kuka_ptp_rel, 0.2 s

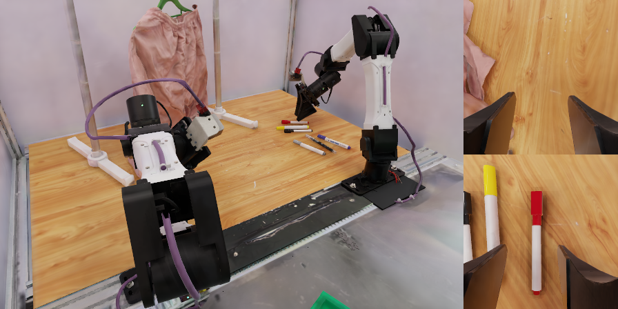R joints -23 117 81 -47 -49 -79, 401 -361 42, 36 67 -65, 86 -50 -4, 49. L joints -11 31 22 -28 43 67, 193 174 132, 44 -78 -44, -81 -14 -57, 50. Camera -422 409 532, 74 -43 -52, -50 -86 0

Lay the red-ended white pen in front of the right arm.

R: PTP_REL {A1 -0.43, A2 -3.84, A3 3.21, A4 -7.37, A5 -0.02, A6 -0.69}
R: GRIP(49.6)
L: GRIP(50.2)
